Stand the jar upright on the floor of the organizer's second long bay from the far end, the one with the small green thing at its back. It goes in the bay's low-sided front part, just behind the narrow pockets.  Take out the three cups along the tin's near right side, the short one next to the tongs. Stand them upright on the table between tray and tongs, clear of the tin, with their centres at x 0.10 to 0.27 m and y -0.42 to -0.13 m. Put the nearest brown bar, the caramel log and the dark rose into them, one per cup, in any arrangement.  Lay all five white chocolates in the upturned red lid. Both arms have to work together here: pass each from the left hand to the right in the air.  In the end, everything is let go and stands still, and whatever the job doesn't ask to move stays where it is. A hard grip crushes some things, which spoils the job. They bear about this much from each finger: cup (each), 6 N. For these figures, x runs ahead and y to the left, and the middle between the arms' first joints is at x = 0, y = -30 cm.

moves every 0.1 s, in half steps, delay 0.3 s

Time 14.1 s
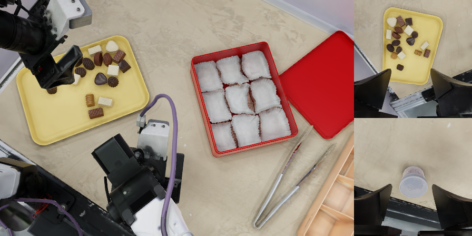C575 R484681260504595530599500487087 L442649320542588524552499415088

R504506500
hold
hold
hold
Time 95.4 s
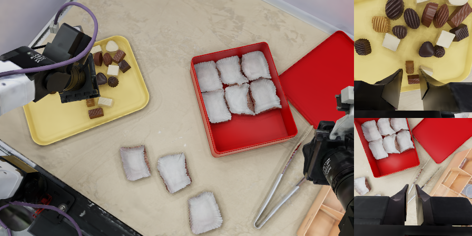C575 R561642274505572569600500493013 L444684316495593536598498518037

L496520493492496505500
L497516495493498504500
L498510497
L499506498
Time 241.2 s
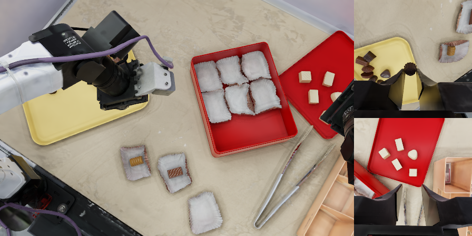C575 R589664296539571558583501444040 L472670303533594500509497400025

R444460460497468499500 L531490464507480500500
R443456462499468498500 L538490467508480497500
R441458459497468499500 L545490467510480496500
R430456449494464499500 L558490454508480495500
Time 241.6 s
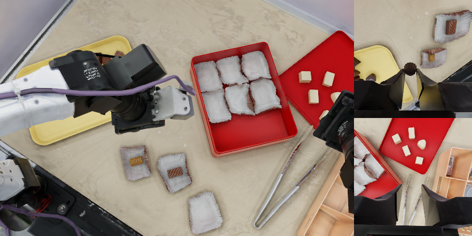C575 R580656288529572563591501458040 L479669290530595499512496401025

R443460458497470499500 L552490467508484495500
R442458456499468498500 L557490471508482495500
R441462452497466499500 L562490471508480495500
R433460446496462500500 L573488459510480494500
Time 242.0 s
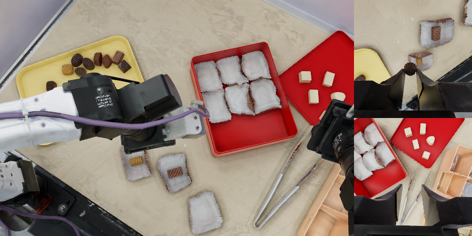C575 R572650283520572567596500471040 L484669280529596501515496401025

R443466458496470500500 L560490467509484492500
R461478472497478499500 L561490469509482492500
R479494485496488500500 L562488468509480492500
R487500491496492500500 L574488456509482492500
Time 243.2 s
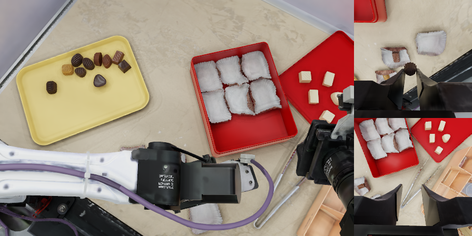C575 R561643274506573568600501491040 L506669255530595505524498403025

R501494502 L541496472508486497500
R501496502 L529496482508488497500
L521504496508488497500
L516510507508490497500
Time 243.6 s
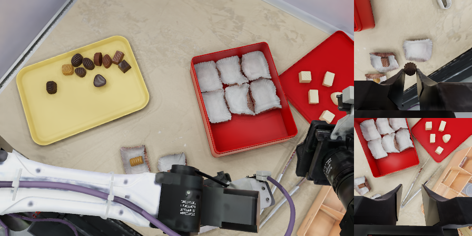C575 R561642274505573568600501492040 L512670248530595506527498404025

L514514510510490496500
L515516509510492496500
L516520507510494496500
L516522507508494495500
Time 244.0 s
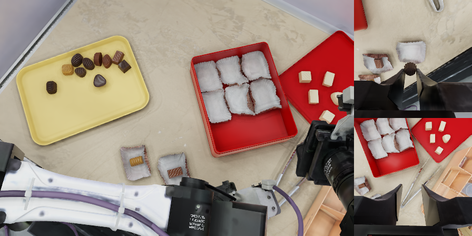C575 R561642274505573568600501492040 L514671245529596507529498404025

L514526508507494496500
L513520509507494496500
L514516510508494497500
L514510510507494496500
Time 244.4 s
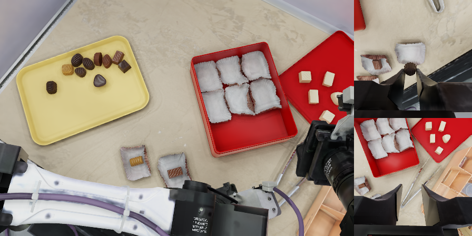C575 R561642274505573568600501492040 L515672244529596507530498405025

L512508511508494495500
L512506511508494495500
L512506511508496495500
L508506509508496497500
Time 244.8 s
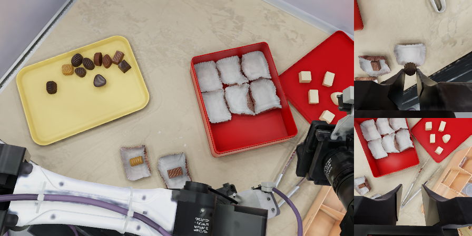C575 R561642274505573568600501492040 L515674244528596507530498405025

L504506507506498498500
L500506504
hold
hold
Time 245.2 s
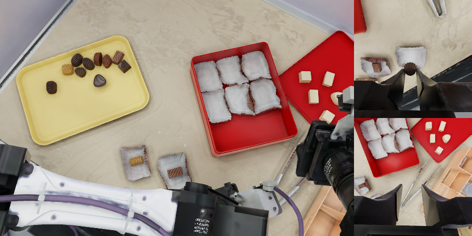C575 R561642274505573569600501492040 L516674245530595510532500405025

hold
hold
hold
L499520498
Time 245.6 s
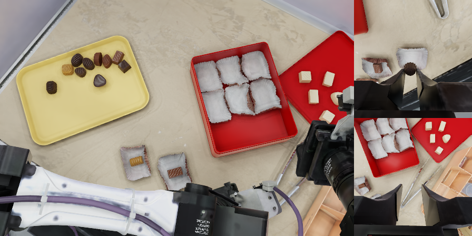C575 R561642274505573569600501492040 L516675245530595512532502405025

L498540497
L498550497
L501548497
L508534497
L512524497
L512518497
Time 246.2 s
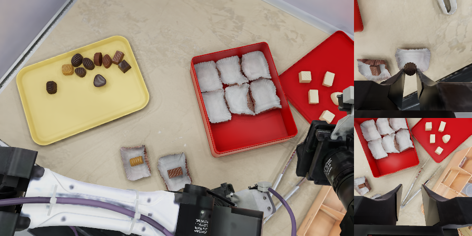C575 R561642274505573569600501492040 L515681245528595512532503405025

L508518497
L506518498
L504518500
L504514500
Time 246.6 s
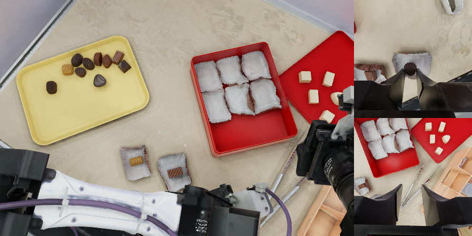C575 R561642274505572569600501492040 L515685245529595512532502405025

L503512498
L503508501
L503504501
L502502499497502499514
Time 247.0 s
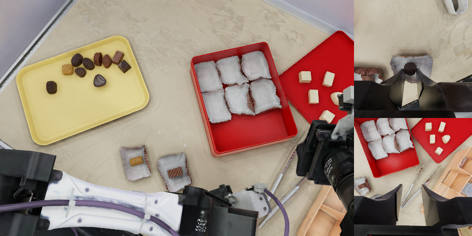C575 R561642274505572569600501492040 L516688245530595512532502405025

L502502499498502501512
L500502500498502501510
hold
hold
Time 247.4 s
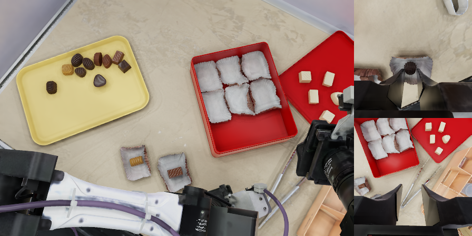C575 R561642274505572569600501492040 L516688245530595512532502405032

hold
L503468498
L505438497
L510408496
L512386497
L494386509500500500500
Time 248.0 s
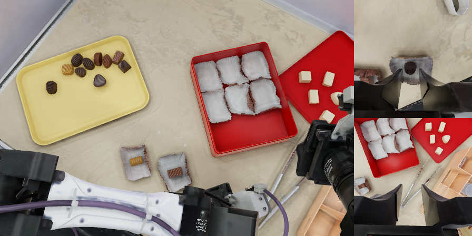C575 R561642274505572569600501492040 L516688245530595512532502405037

L472392520499498503500
L445410540500494504500
L433416554500492500500
L428424566501490497500
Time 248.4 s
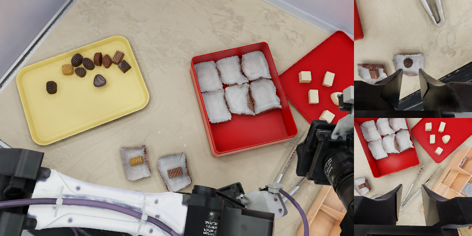C575 R561642274505572569600501492040 L519676244531594511532501405037

L420440572500490500500
L418452568499492503500
L417460567500492504500
L436468548
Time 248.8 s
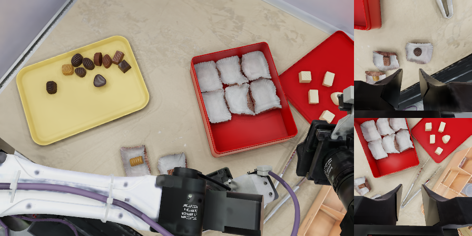C575 R561642274505572569600501492040 L512666251531594513536501407037

L436466548501496502500
L434466549500496500500
L420466560499492503500
L436468548
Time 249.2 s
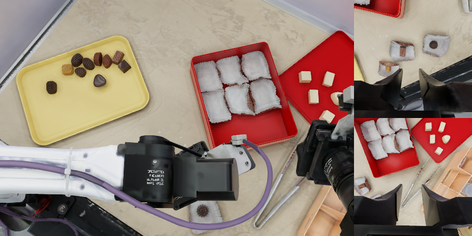C575 R561642274505572569600501492040 L503662261530594515542501409037

L436466545500496500500
L431472544499498503500
L419470556498494504500
L433472544
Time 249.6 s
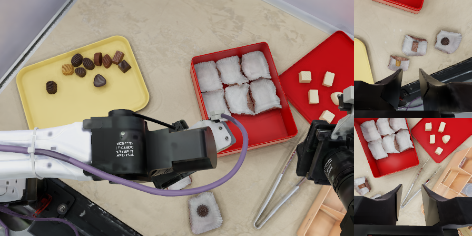C575 R561642274505572569600501492040 L495658269529594517547501412037

L434470542499498503500
L430474539498498504500
L419472551499496506500
L432476538
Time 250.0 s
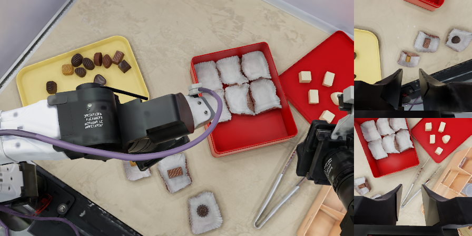C575 R561642274505572569600501492040 L487654277529594518551501414037

L433474535499500503500
L431476534498500504500
L423476544497496502500
L434478534
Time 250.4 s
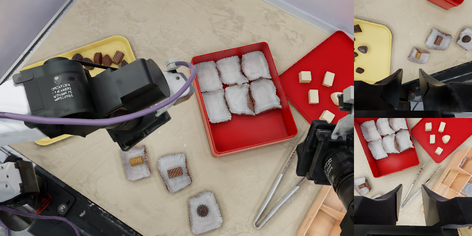C575 R561642274505572569600501492040 L479651285528594520555501417037

L444478524498502501500
L453480515497504502500
L457480518
L460476516497502499500
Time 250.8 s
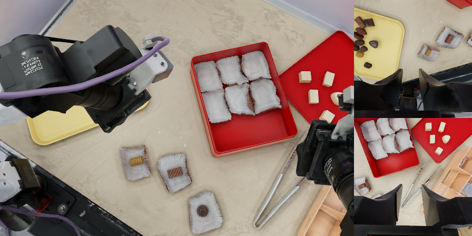C575 R561642274505572569600501492040 L471649293526594521560501420037

L470474512
L476470508500502496500
L481470507501502494500
L483468506501502494500
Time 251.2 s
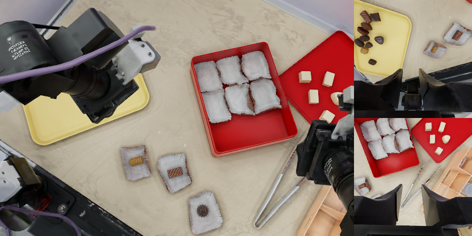C575 R561642274505572569600501492040 L465649297523595519561501420037

L483470506501502494500
L481470507
L485472502501502494500
L489474497
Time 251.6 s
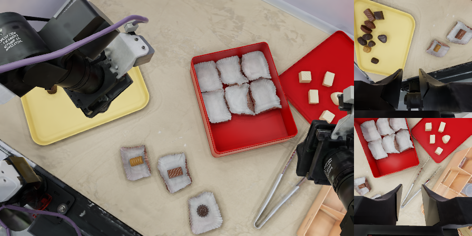C575 R561642274505572569600501492040 L463648299523595519561501421037

L494476494502502496500
L495476496503502493500
L495476496503502493500
L495476496503502493500
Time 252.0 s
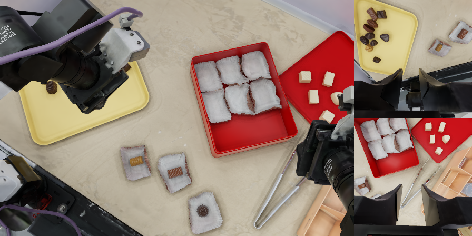C575 R561642274505572569600501492040 L461647300523596519561501421037

L497478495
L498486497
L498496497
hold
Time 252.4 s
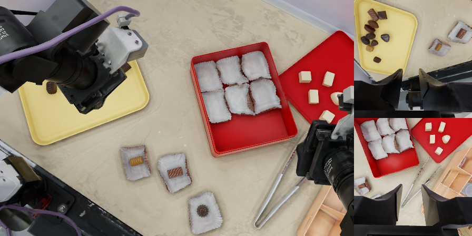C575 R561642274505572569600501492040 L461645300525595520561501421037

hold
hold
hold
hold
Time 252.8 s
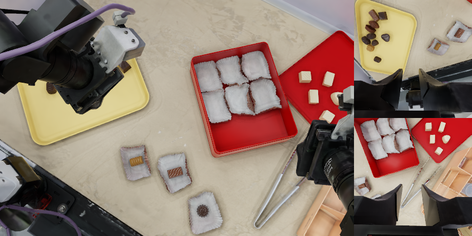C575 R561642274505572569600501492040 L460644299526595520561500420037

hold
hold
hold
hold
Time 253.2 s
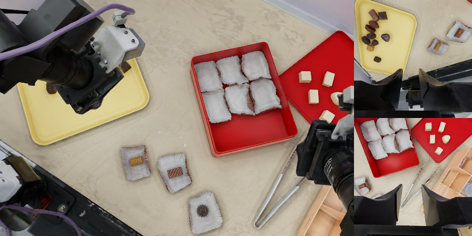C575 R561642274505572569600501492040 L460644299526595520560500420037

hold
hold
hold
hold
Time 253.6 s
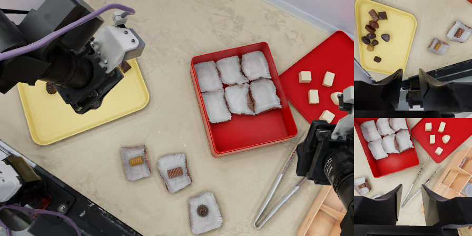C575 R561642274505572569600501492040 L460644299526595520560500420037

hold
hold
hold
hold
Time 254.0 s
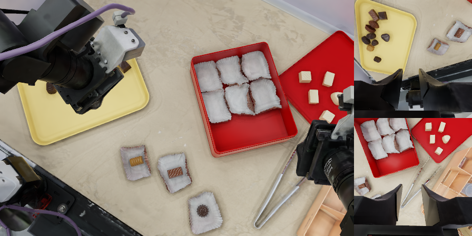C575 R561642274505572569600501492040 L460644299526595520560500420037

done
